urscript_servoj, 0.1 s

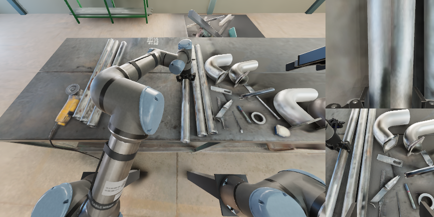R joints -71 -54 -111 -76 81 15, 382 -405 443, 50 1 -87, 2 -100 0, 87. L joints -115 -148 -50 -68 79 -19, 694 -174 26, -2 -21 -98, -11 -97 21, 62. Camera 127 2 653, 47 1 -88, 1 -100 -1
servoj([-1.2426, -0.9393, -1.9346, -1.3343, 1.4191, 0.2639]) # right
rq_move(1) # right
servoj([-2.0032, -2.5845, -0.8789, -1.1833, 1.3733, -0.3316]) # left
rq_move(76) # left

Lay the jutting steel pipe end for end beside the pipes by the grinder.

servoj([-2.0034, -2.5838, -0.8822, -1.1823, 1.3725, -0.3321]) # left
rq_move(193) # left
